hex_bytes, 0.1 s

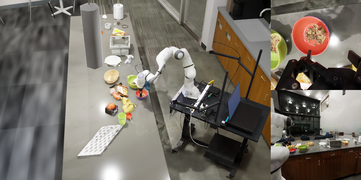R 45 2333 2711, -1 96 29, 4 29 -96, 88. Camera 2453, 0 64 77, 100 0 0

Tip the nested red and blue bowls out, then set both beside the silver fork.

7FD80180B800800800042
